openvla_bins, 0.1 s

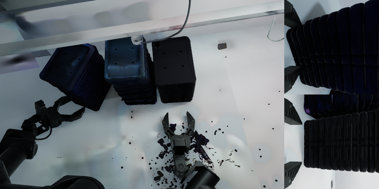R 160 86 966, 1 -81 59, 99 -6 -10, 82. L -310 41 1053, 65 -43 63, 73 59 -35, 84. Camera 960, -12 -38 -92

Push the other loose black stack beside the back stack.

128 128 128 128 128 128 192 131 128 127 129 129 125 190
